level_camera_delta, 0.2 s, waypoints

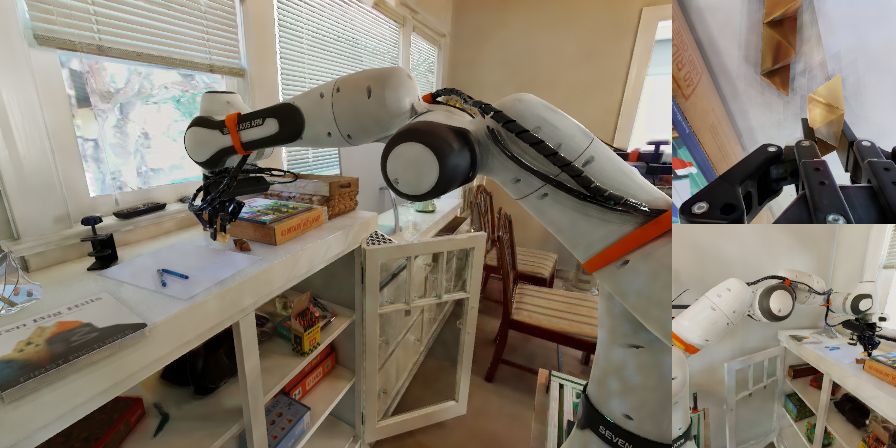R -309 257 797, -20 96 17, -69 -2 -72, 21. Camera 294, -1 29 96, 100 2 0

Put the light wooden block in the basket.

R511475491499500497479
